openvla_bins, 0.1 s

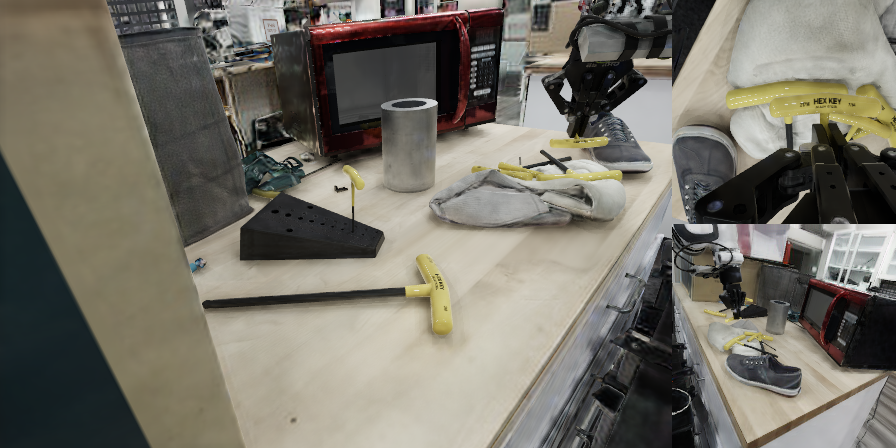R 373 -149 593, 14 71 69, -98 -1 21, 6. Camera 303, -9 -88 -47

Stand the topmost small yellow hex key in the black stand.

123 124 128 122 130 136 1
